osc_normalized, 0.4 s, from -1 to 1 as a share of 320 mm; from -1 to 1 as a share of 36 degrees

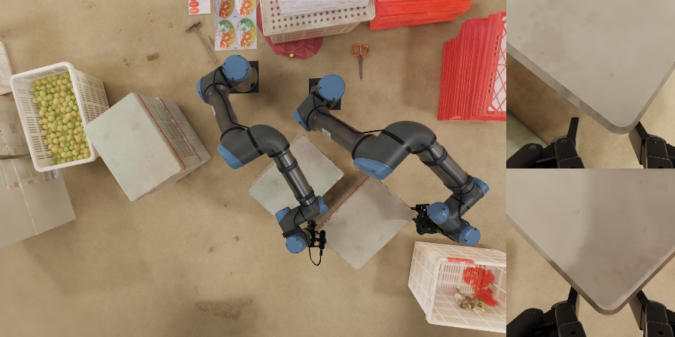R -482 -761 252, -6 22 -97, 96 29 1, 47. L -688 -325 239, -2 -39 -92, -98 -16 9, 47. Camera -242 -56 1617, -15 8 -99, 21 -97 -11

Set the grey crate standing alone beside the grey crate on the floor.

[-0.010, 0.009, 0.000, 0.003, -0.003, -0.009, 0.71, -0.006, 0.010, -0.001, 0.000, 0.000, 0.000, 0.72]
